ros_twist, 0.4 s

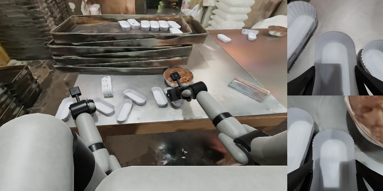R 654 -101 26, 63 29 -72, 43 -90 0, 59. L 537 380 30, 61 34 -71, 49 -87 0, 59. Base. Camera 63 60 606, 71 1 -71, 0 -100 -1

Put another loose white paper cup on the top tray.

right_twist: {linear: {x: -0.002, y: 0.014, z: 0.039}, angular: {x: 0.04, y: -0.03, z: 0.02}}
right_gripper: {position: 0.057}
left_twist: {linear: {x: -0.002, y: -0.002, z: 0.016}, angular: {x: -0.02, y: 0.02, z: 0.00}}
left_gripper: {position: 0.058}
cmd_vel: {linear: {x: 0.000, y: 0.000}, angular: {z: 0.000}}
